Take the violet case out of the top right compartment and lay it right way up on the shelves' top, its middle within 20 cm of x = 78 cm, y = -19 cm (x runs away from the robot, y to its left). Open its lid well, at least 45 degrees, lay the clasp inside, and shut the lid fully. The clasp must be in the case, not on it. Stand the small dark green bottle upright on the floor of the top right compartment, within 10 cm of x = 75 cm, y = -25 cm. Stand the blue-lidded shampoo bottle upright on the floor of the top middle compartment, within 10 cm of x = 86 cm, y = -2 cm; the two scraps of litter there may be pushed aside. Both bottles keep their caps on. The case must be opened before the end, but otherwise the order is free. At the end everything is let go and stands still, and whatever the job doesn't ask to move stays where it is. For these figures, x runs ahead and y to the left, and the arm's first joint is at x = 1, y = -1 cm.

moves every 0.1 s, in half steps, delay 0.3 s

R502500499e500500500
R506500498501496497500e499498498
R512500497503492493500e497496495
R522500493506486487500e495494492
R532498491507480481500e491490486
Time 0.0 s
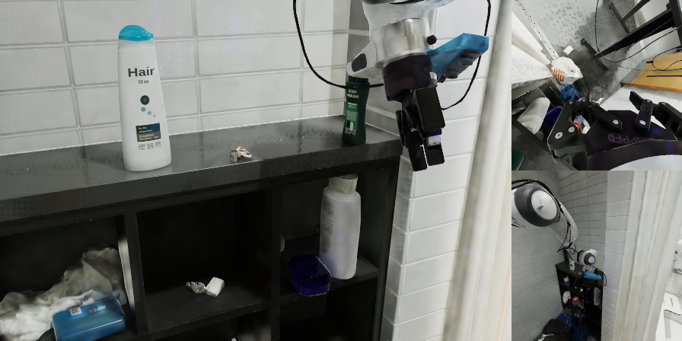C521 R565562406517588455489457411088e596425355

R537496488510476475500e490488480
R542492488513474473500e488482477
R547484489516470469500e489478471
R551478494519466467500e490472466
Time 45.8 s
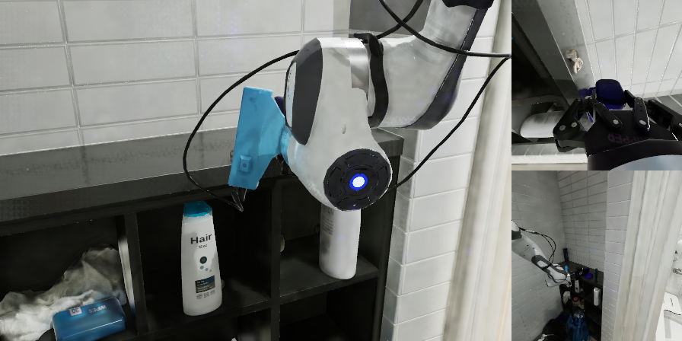C521 R513549440485505599513401507067e553450315

R494494506507502489490
R496494505505502492490
R496494505505502492490
R495496503505502492490
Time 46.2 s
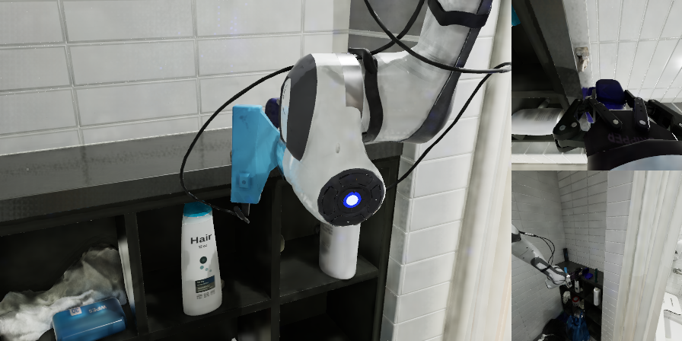C521 R512550440485502599504400503067e552453314

R497498502504502495490
hold
hold
hold
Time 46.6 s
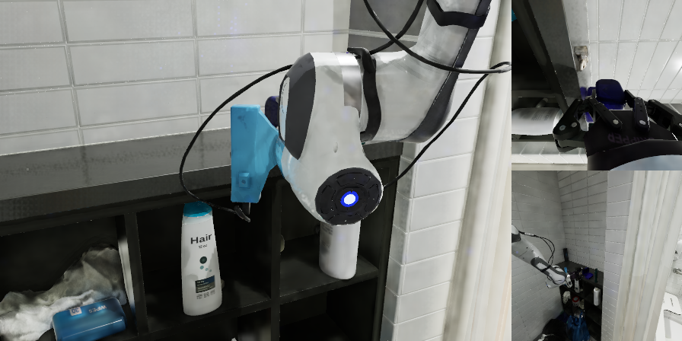C521 R511549441486502599502400502067e551453314

hold
hold
hold
hold
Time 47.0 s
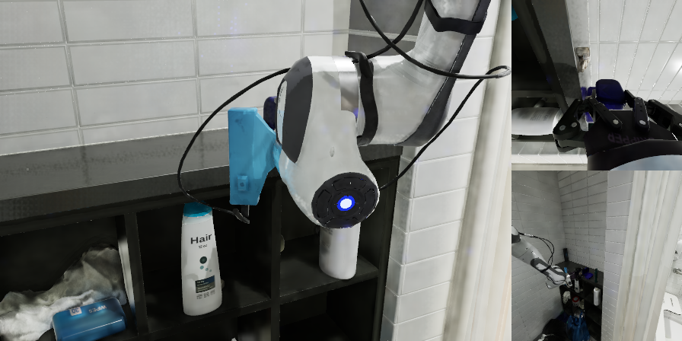C521 R511549441486501599501400501067e551454313

R500498500500500500519
R500498500500500500519
R500498500500500500519
R500500500500500500512
hold
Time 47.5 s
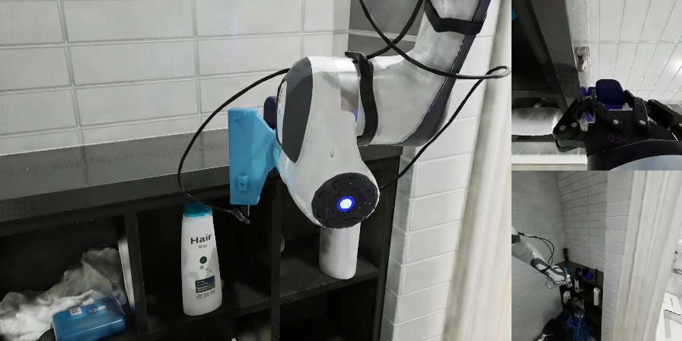C521 R511549441486500599501400501073e551455313

hold
hold
hold
hold
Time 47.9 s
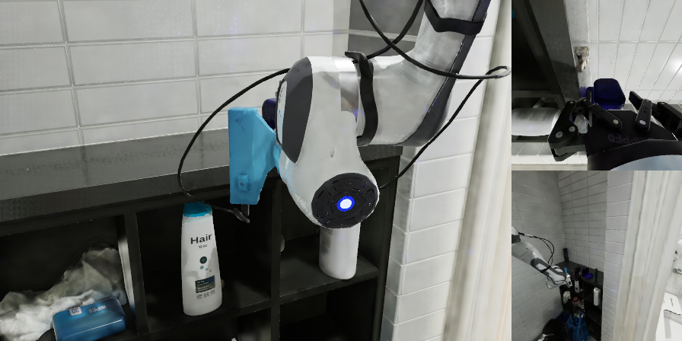C521 R511549441486500599501400500086e551454312

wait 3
R512500471
R524500445
R528500435
R544496420496502512500
R557490414492506524500
R550486433491506523500
R550482456487506532500
R550480478483508541500
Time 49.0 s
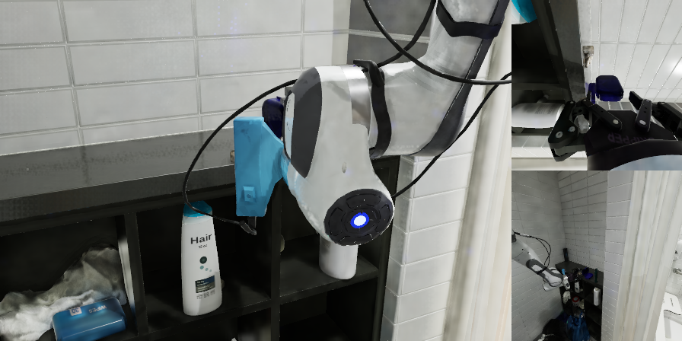C521 R515550432485500599502400500086e551452308

R552480493482510549500
R551484498479510553500
R548488501478508554500
R546492502475508554500
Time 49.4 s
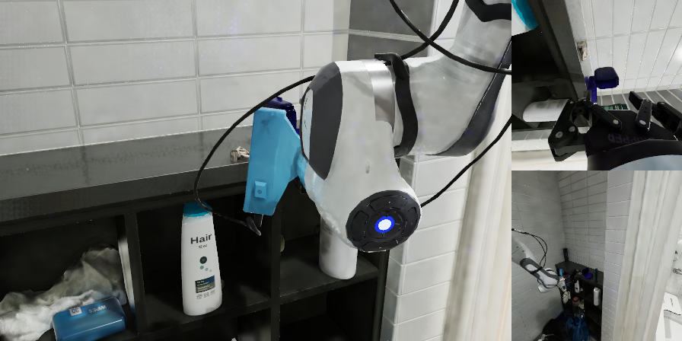C521 R520549428489502599518402504086e553447306

R543494501475506554495
R543494501473506555495
R542494499474506557495
R542494499474506557500
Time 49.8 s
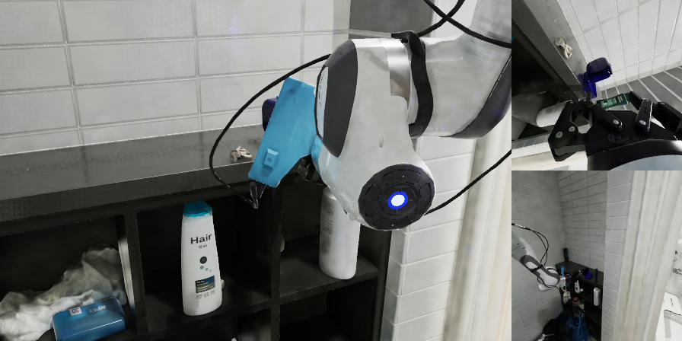C521 R527547430493507599542410509084e555442308

R541494498474506557500
R540494496474506557500
R540492496474506557500
R540492496474506557500
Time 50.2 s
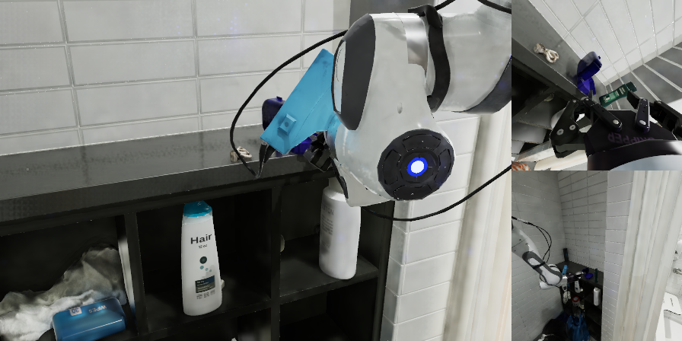C521 R533546432494513599564424514079e559436312

R540492496474506557500
R540492496474506557500
R539492494474506557500
R539492494474506557500
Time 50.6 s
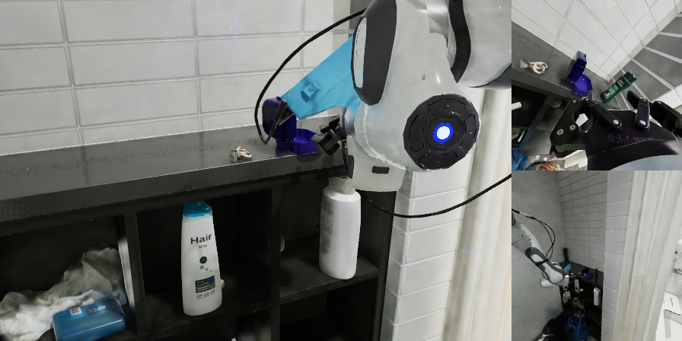C521 R538545434493520598581444517079e563430316

R527494490479504542500
R526494488481504538495
R523496488481504538495
R520498487481502538500
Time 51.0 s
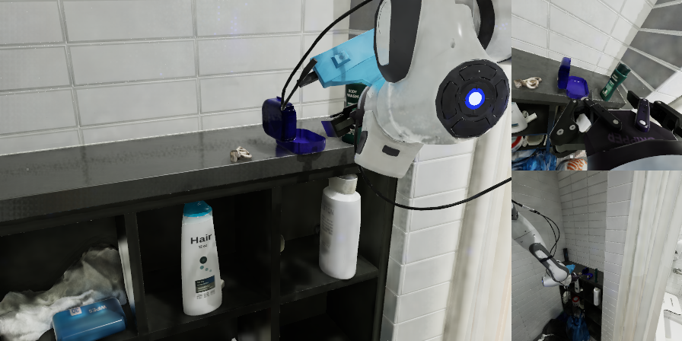C521 R544544436491526596592466518079e568425320

R519498488485502528500
R517498489487502527500
R516498488485502528500
R517498489484502531500e543468520
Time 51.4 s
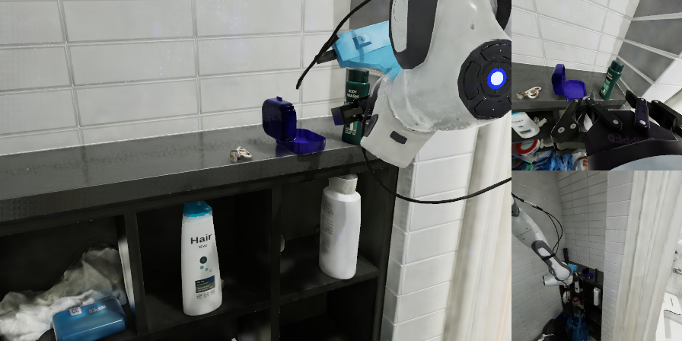C521 R546543436489529595597480517074e572422323

R520498490484502531500
R517496489484500524500
R511496488487500517500
R505496485490498511500
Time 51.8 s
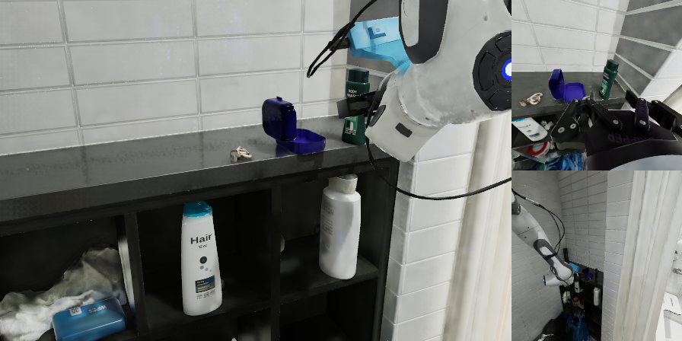C521 R548543437488530594598492515074e574420324

R501500483492498510500
R501502483491498508500
R502502485491498508500
R504500488493498507500
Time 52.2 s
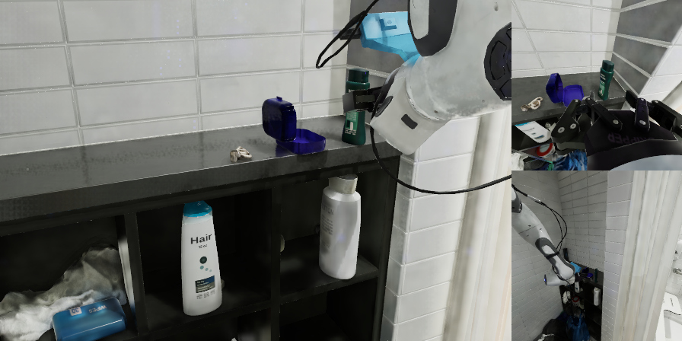C521 R550542437487531594599496515074e577418326

R505496492496500505500
R504498495
R501500497
hold
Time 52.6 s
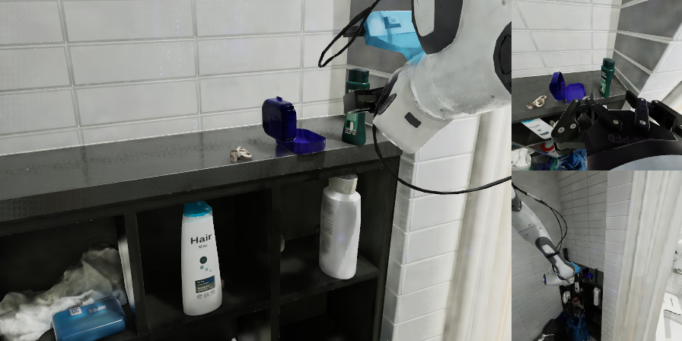C521 R550543435485534593599500516074e578417326

hold
R499502503
R499502503
R499502503
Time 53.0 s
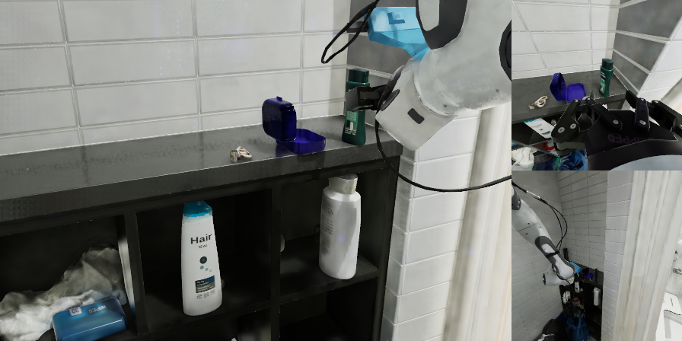C521 R550542435485534593599500516074e579417326

R499502503
R499502503
R499502503
R499502503
R499502503
R499502503
R499502503
R499502503
R499502503
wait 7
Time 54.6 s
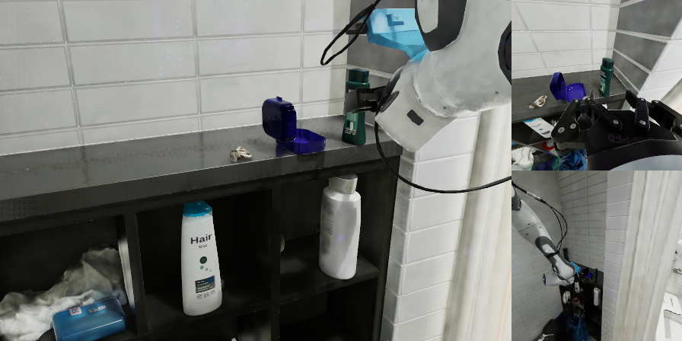C521 R550543435485534593599500516074e579417326

R498502530
R492506559
R491508567
R489514573
R490518566
R488518560
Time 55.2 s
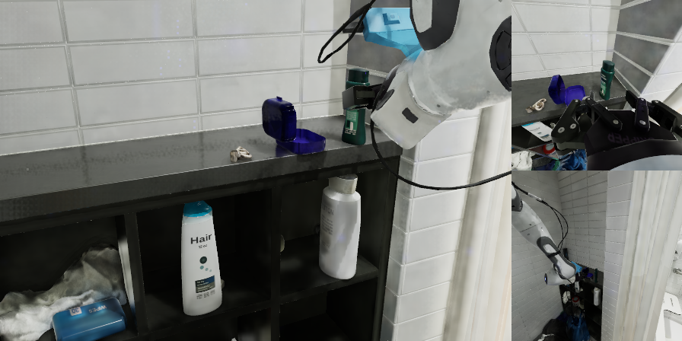C521 R549542440486533593599500515074e578419328

R489518550
R490516540
R489514528
R491514523
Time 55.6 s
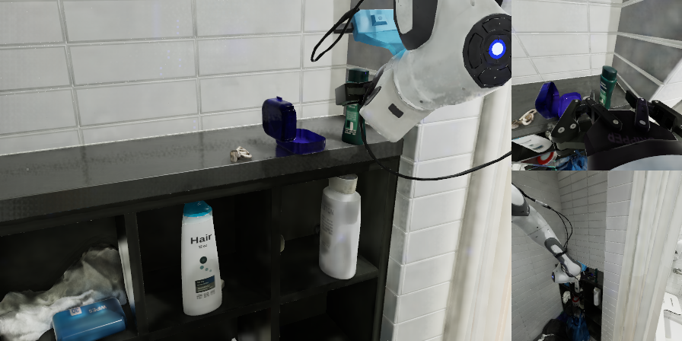C521 R548543450486533594599499515074e576423332

R490512518
R493512519
R493512519
R493512519
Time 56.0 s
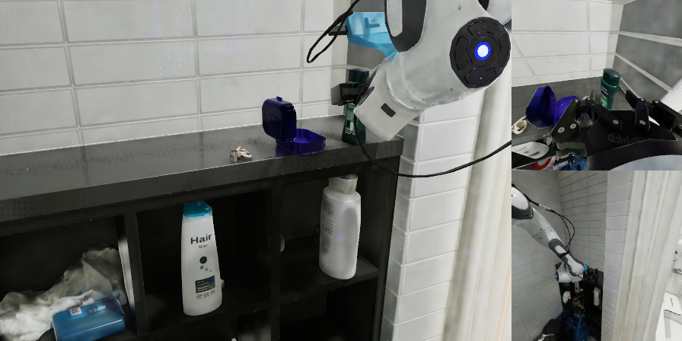C521 R547544454486533594599499515074e574426334

R494510513
R494510509
R495510503
R496510500
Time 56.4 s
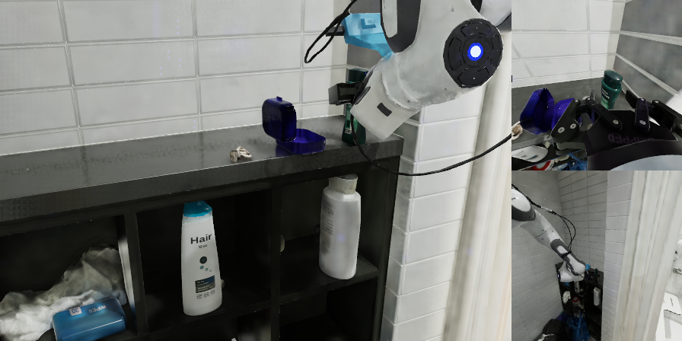C521 R547544456486533594599499515074e574427335

R496508498
R496508498
R497506499
R497504499
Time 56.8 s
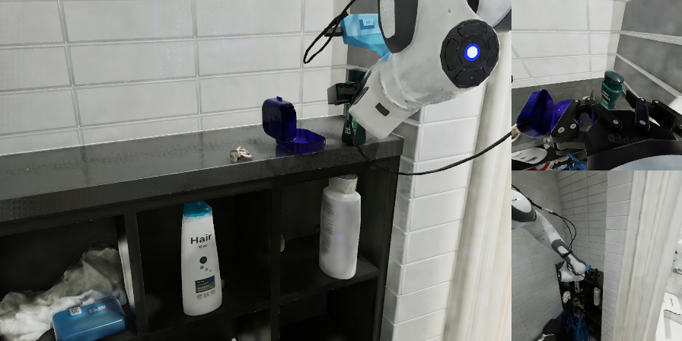C521 R547544457486533593599499515074e574428336

hold
hold
hold
hold
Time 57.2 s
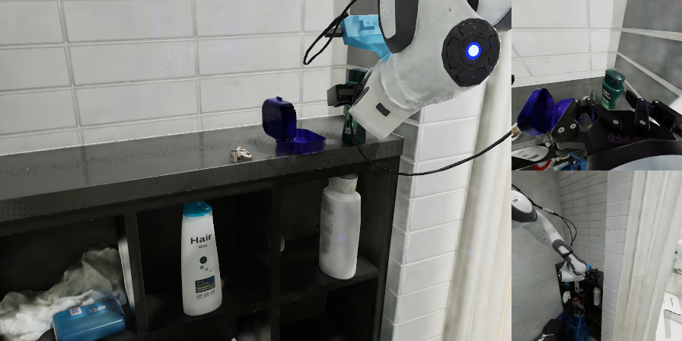C521 R546545457485534593599500516074e574428336

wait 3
R502498499500500500460
R502498499500500500460
R502498499500500500460
R502498499500500500460
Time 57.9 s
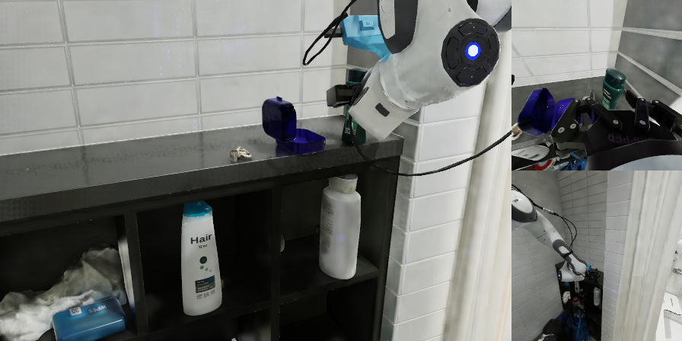C521 R546545457485534593599500516071e574428337

R502498499500500500460
R502498499500500500460
R502498499500500500465
R502498499500500500465
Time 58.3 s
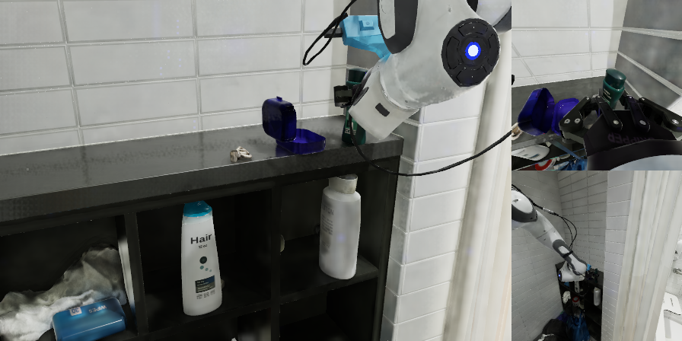C521 R546545457485534593599500516035e574428337

R502498499500500500465
hold
hold
hold
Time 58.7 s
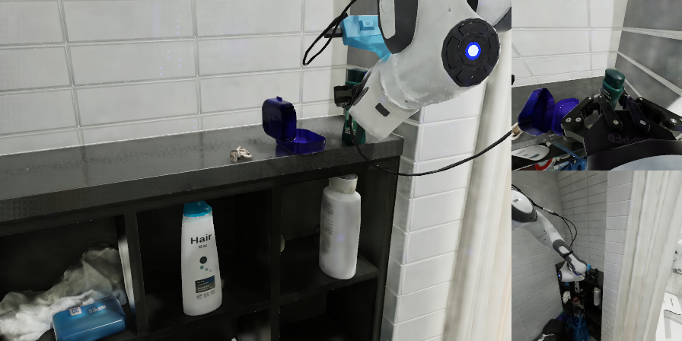C521 R546545457485534593599500516035e575427336

hold
R503478475
R505458447
R504458420
R502462399
R504470391
R509476414507502496490
R509504433508502495490
R507528448508500495490
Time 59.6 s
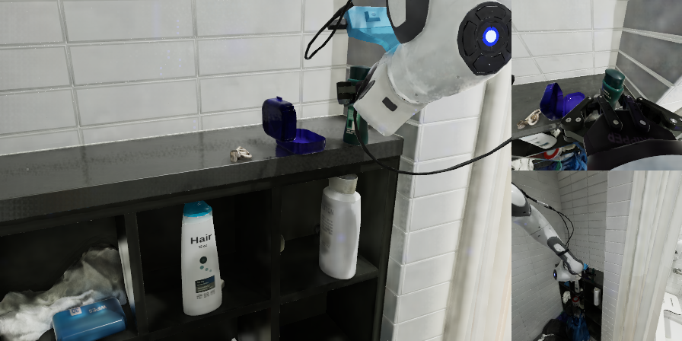C521 R545543445483537591598503518035e576422331

R503550456508498495490
R495570470508498497490
R489586483509496499490
R485596495509494499490
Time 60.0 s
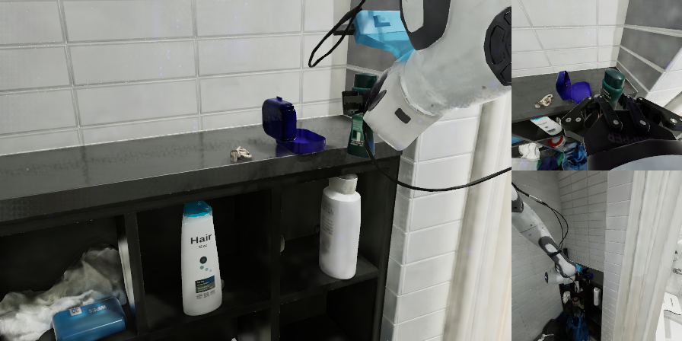C521 R545546434481538591598501520035e576420327

R486580504509496499490
R480582510507494500490
R476584515508492502490
R475592513508492502490
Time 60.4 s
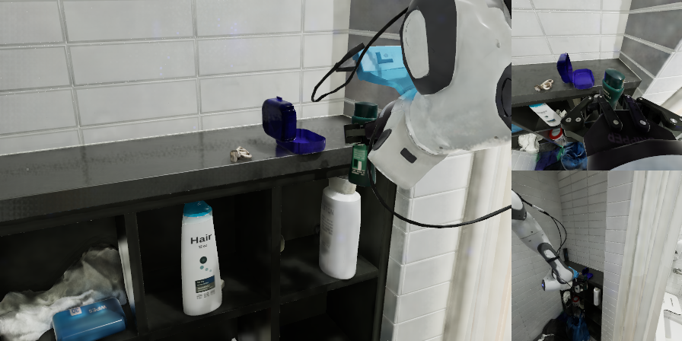C521 R544558429479538590597500522035e571426328

R481580515507492500490
R480586513507492500490
R479590511507492500490
R476598511506490501490
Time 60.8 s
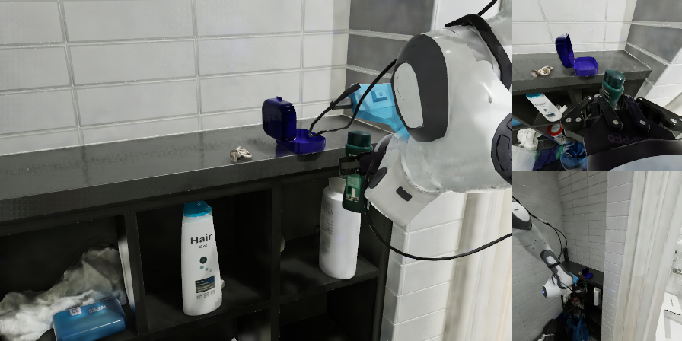C521 R542569429476537590597500526035e565436330

R480584510506492501490
R480588510506492501490
R480592510506492501490
R478600509507490503490
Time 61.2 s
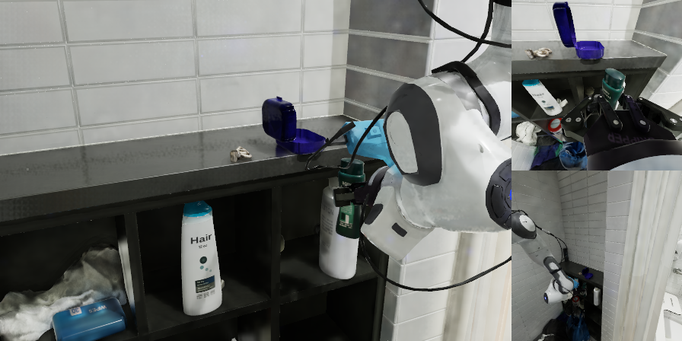C521 R539581428472537589596500530035e560446332

R482584509508492502490
R483590511507492500490
R481594512506492501490
R477602512506490501490
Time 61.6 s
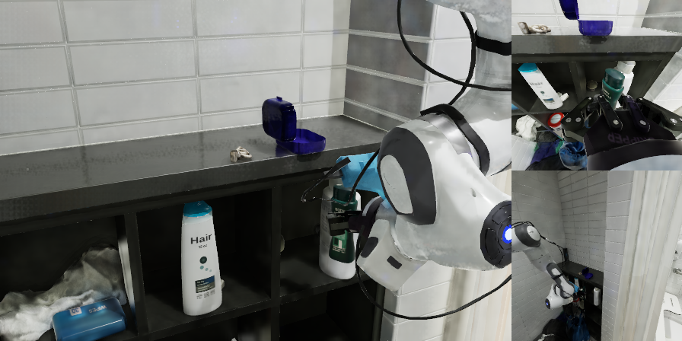C521 R537593428469537588594500533035e558456335

R482584513507492503490
R477570538507494503490
R470558561506496501490
R468546572506496501490
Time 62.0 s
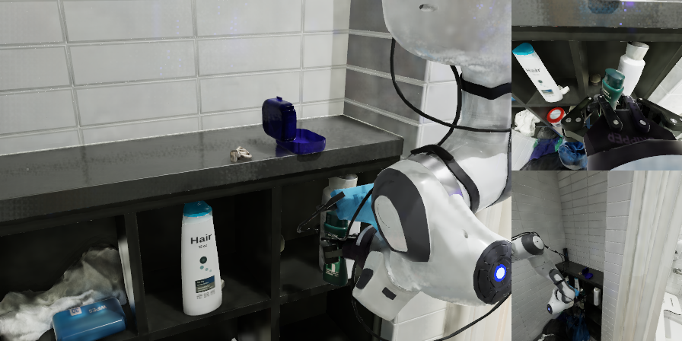C521 R534604428466537586593500537035e557467337

R466540585e518576529
R468538591e521576529
R468534584
R467534575504498495490
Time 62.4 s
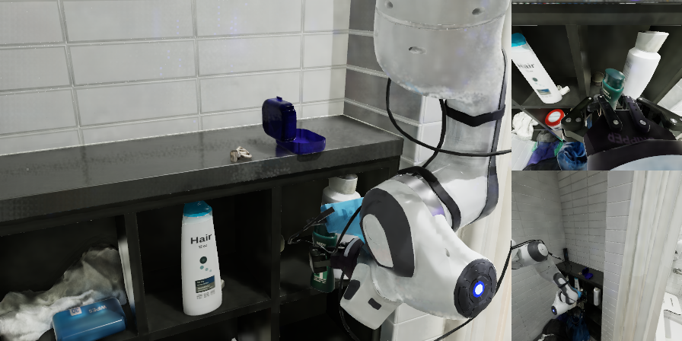C521 R529609436463535586592502538035e558475340

R474536564503498493490
R479536553503496493490
R483534544503496493490
R485532536503496493490
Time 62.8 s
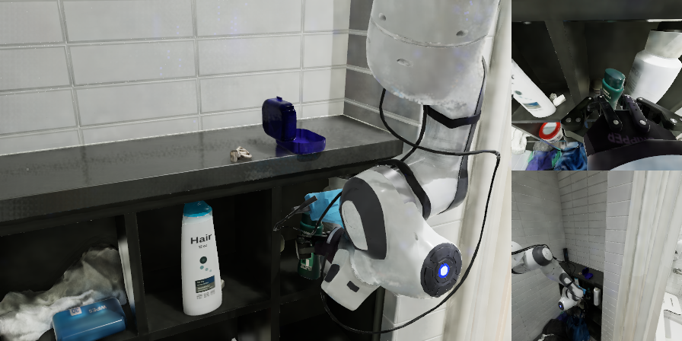C521 R525610447464534587593503538035e561481345

R488530526503498493490
R492534517503498493490
R495538510501498494490
R497542507501498494490
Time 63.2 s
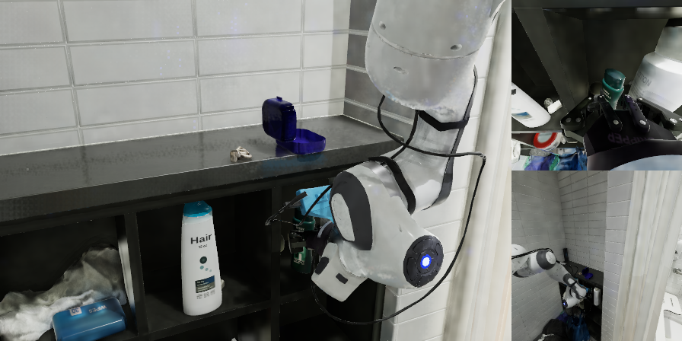C521 R523611454464534587592503538035e563486348

R499544506501498494490
R500542504503498493490
R499536503503498493490
R500530500503500493490
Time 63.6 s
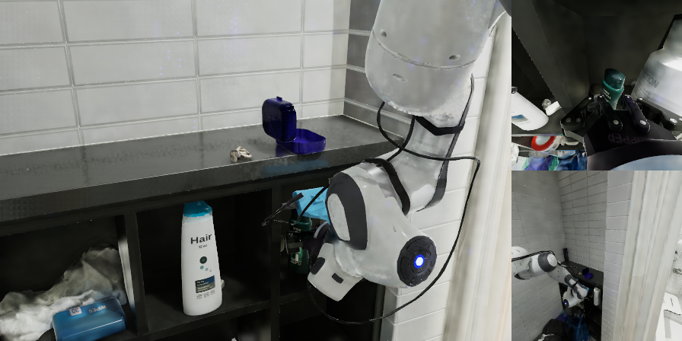C521 R522614455463535586592503538035e565489349

R502526499
R502522499
R503522498
R505522497
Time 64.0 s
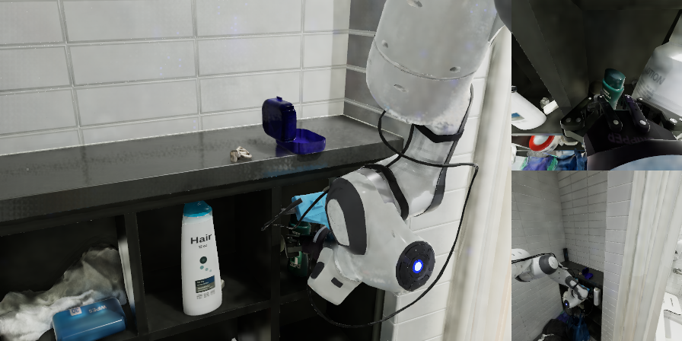C521 R521615456463534586592502539035e565491349

R506520498
R504514500
R503508501
hold
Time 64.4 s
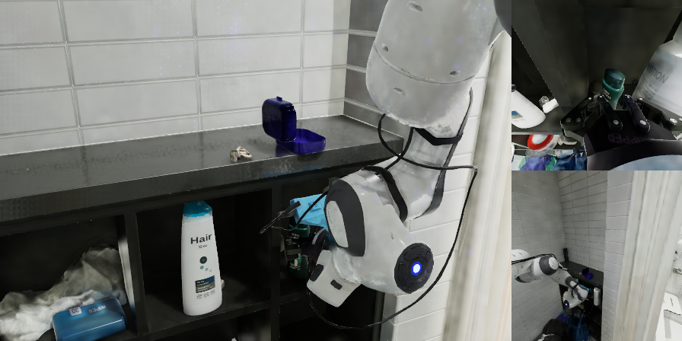C521 R521617455463535586592500539035e566493349

hold
hold
hold
hold
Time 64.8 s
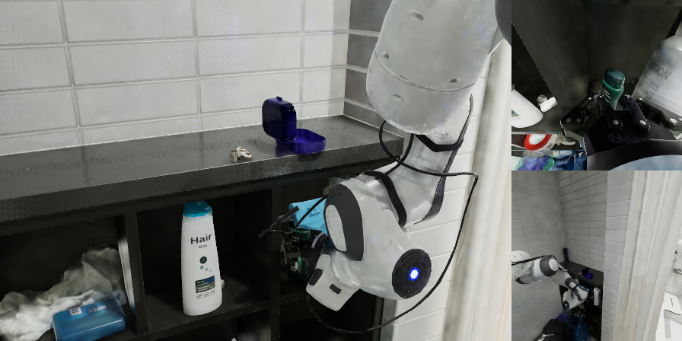C521 R521618456464534587592500539034e566494349

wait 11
R503500498500500500514
R503500498500500500513
R503500498498500501513
R499498498501498502507
R490488504
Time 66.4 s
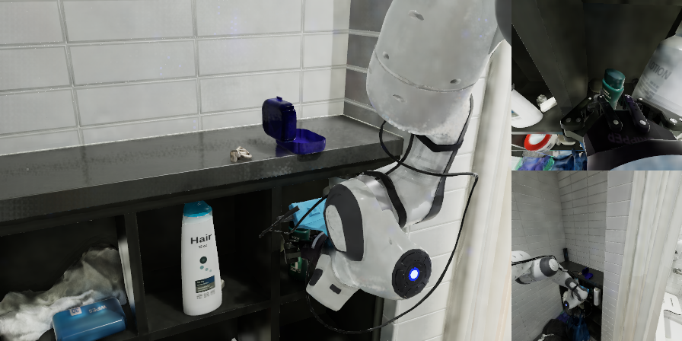C521 R522618455464535587592499539040e566494349

R486484504
R486484504
R486484504
R489488502
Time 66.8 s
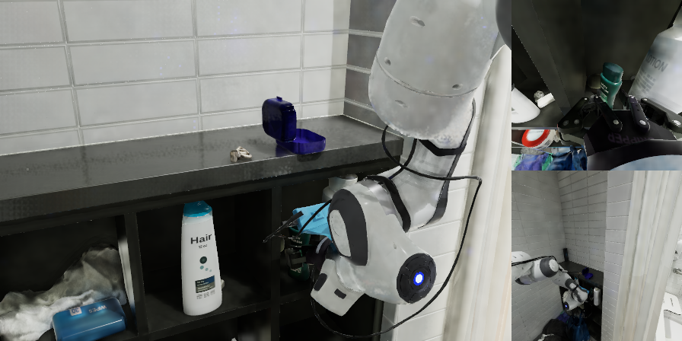C521 R523620455465535587592499538048e566495349

R493492500
R496496498
R509498469
R524498440
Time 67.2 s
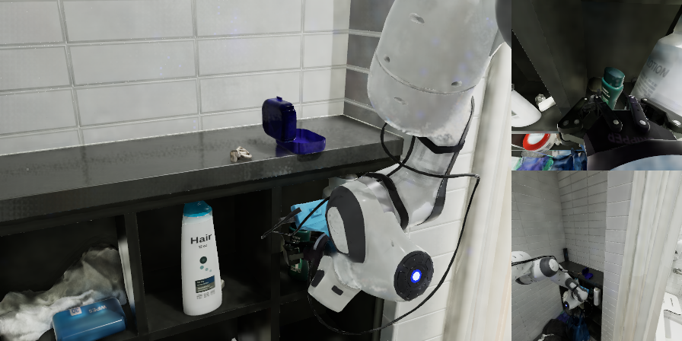C521 R522618456464534587592500538048e566494349

R531496429
R537492413
R541486408
R547482402496504498500
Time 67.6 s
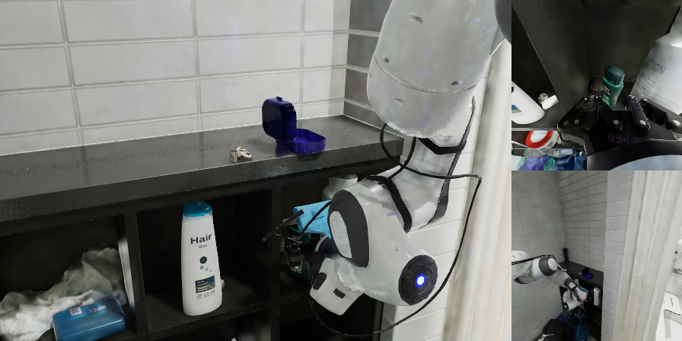C521 R523619451463533587592500539048e564492346

R541482422
R528446425492518498500
R516410428486530500500
R499372439480542498500
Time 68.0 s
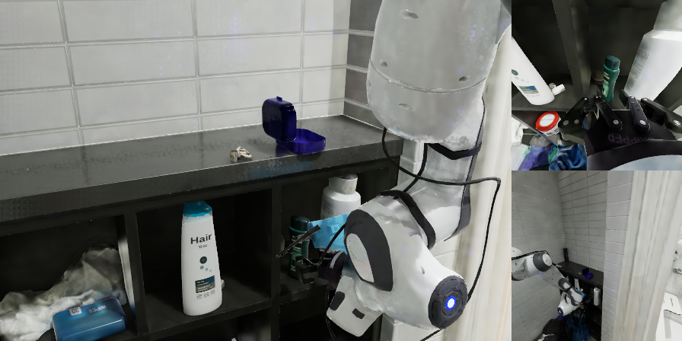C521 R527619439461534586591500541048e559486341

R485352446473548495500
R477340453468552494500
R476340458466552495500
R479344459466550495500
